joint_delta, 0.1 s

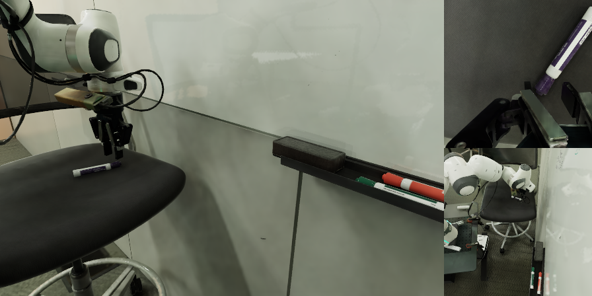R joints 13 41 14 -99 -12 138 28, 593 296 27, -3 3 -100, -8 100 3, 40. Camera 155 -373 336, 76 54 -37, 58 -82 -1

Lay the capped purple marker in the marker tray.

R541485454488534512696501
